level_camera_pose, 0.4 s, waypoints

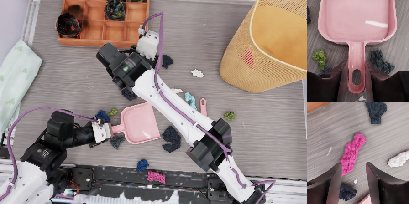R -31 658 237, 26 77 57, 92 -1 -40, 38. L -144 704 27, 81 54 22, 27 0 -96, 25. Camera 751, 0 98 18, 100 0 0
R492665309526577557592499460038 L464676257581554522527500404025

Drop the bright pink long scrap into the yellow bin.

R491680312526577558592499460076 L464676257581554522527500404000
